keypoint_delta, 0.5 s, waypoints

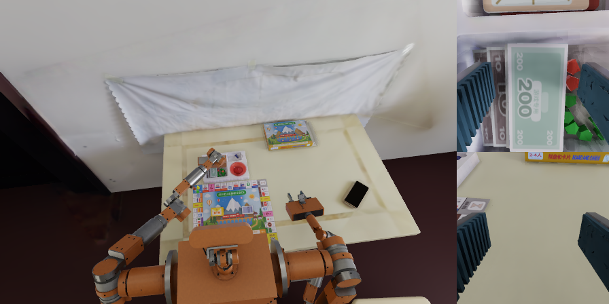R 322 1232 578, -16 47 87, 98 -1 18, 59. L -125 1310 800, -4 96 27, 100 2 7, 55. Camera 1348, -2 82 57, 100 3 0

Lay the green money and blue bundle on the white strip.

R500500500496500500505500501 L505508493505500500496500501
